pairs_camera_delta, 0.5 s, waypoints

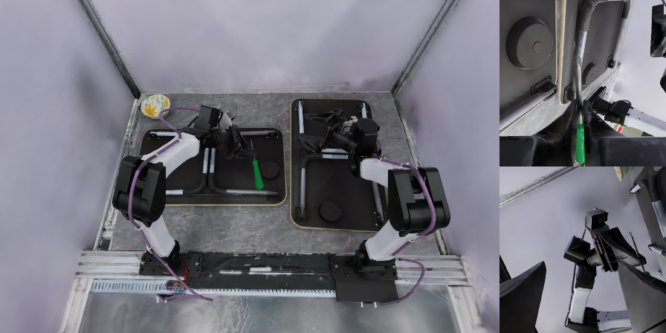R 184 -132 892, -73 -52 44, -13 75 65, 73. L 8 -46 931, 82 9 56, 53 -49 -70, 5. Camera 944, -3 -47 -88

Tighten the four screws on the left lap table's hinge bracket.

R: position x=+1 y=+0 z=-1 rotation rx=-0.1 ry=-0.2 rz=-0.3 grip=-1 | L: position x=+8 y=-94 z=-6 rotation rx=+9.6 ry=+4.7 rz=-38.4 grip=-5
